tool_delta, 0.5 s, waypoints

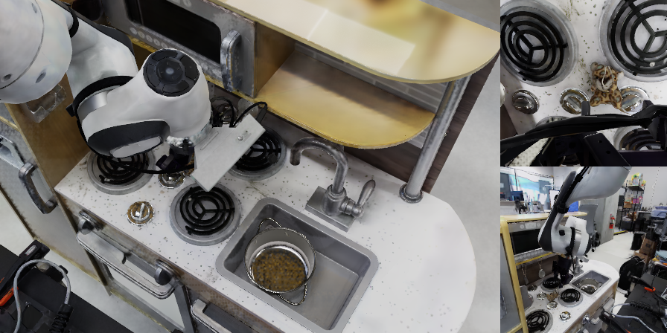R -101 888 607, 0 96 28, -65 21 -73, 52. Camera 990, 0 84 55, 100 0 0

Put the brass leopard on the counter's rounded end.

R496503552500500500501
